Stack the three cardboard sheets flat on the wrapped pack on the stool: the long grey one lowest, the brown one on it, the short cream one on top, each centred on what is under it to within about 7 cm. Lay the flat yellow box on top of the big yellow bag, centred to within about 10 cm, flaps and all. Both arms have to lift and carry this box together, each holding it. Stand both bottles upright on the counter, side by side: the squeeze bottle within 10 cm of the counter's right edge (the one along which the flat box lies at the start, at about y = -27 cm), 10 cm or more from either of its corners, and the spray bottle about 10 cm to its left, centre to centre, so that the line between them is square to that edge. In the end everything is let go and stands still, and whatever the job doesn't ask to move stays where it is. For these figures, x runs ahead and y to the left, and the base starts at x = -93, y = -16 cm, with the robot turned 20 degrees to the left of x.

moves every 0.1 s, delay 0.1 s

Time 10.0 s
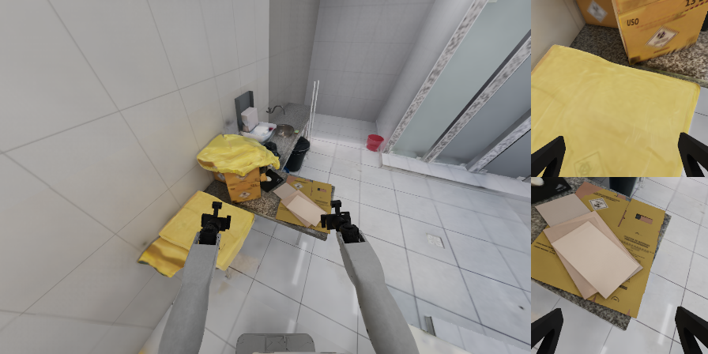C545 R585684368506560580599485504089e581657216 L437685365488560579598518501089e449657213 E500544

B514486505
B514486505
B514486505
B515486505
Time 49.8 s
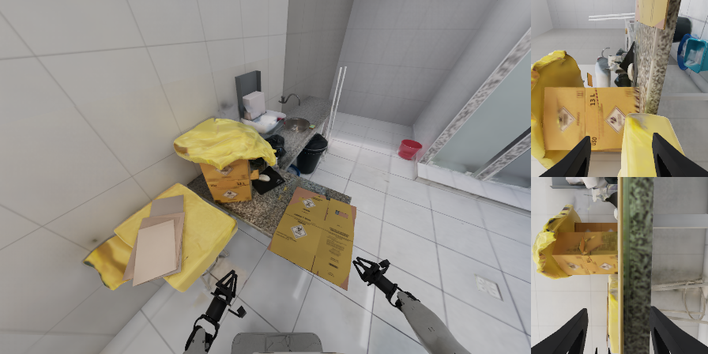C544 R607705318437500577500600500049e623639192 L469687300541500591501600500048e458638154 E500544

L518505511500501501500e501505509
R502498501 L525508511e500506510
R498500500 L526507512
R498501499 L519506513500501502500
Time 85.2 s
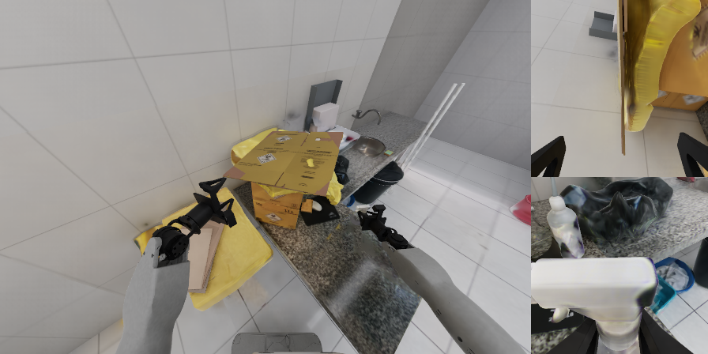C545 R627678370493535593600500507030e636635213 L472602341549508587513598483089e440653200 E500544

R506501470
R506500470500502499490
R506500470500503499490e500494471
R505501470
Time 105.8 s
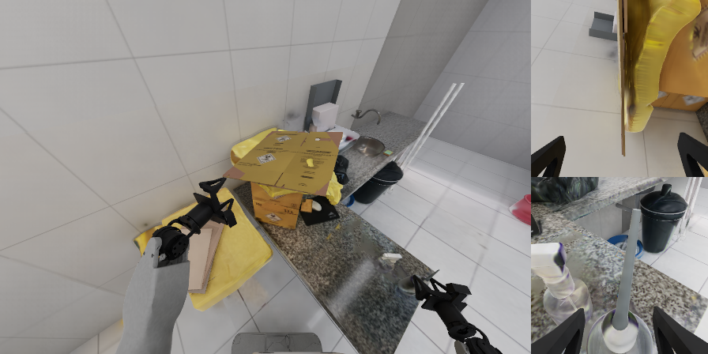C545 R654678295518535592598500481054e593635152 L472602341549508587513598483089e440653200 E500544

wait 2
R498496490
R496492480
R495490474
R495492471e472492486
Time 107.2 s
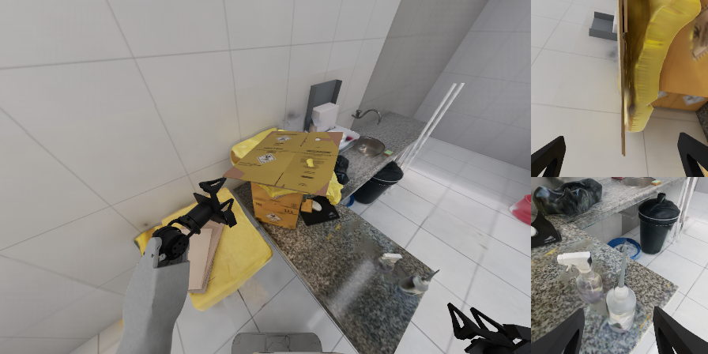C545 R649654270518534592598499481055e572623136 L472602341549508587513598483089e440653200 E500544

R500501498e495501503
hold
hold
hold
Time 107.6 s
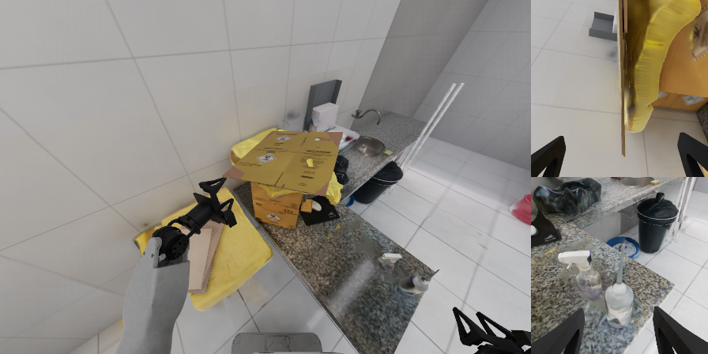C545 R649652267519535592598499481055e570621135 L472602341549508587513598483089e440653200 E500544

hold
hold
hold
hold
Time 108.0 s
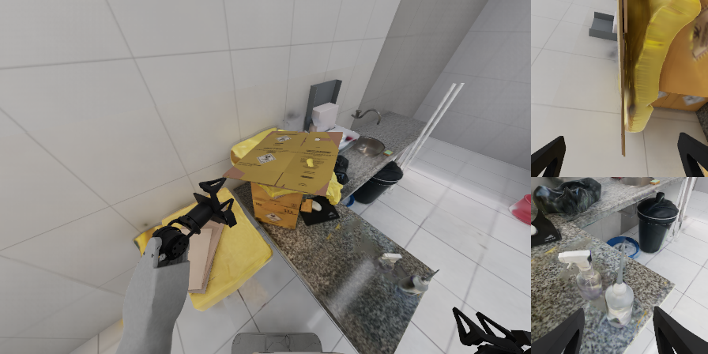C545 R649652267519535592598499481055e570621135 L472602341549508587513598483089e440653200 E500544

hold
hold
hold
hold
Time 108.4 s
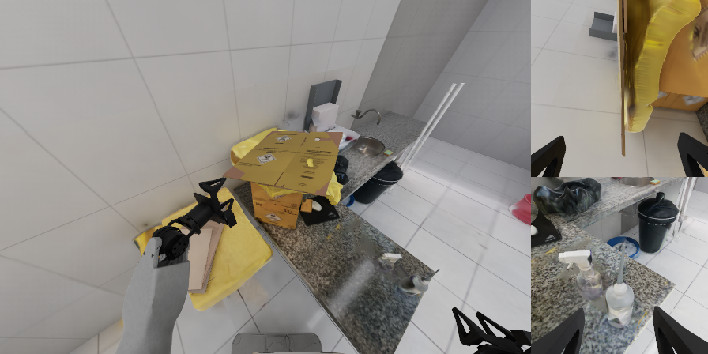C545 R649652267518535592598499481055e569622135 L472602341549508587513598483089e440653200 E500544

hold
hold
hold
hold
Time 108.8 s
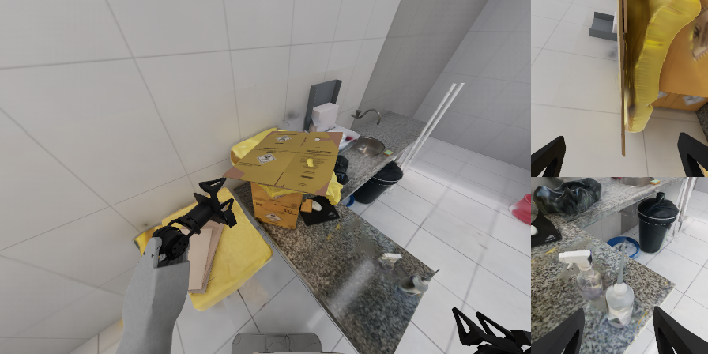C545 R649652267518535592598499481055e569622135 L472602341549508587513598483089e440653200 E500544

done
